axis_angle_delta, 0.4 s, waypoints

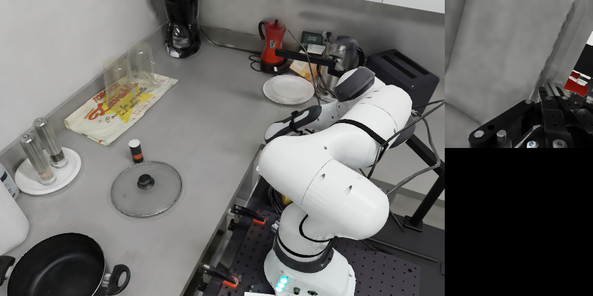R 136 -227 -53, -8 93 -36, -36 31 88, 0. Camera -7 456 984, 29 -64 -71, -91 -41 0

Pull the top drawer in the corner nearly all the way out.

position: 0.3 -1.1 -0.9; rotation: -0.79 0.36 -0.50 3.9; gripper: 0.1
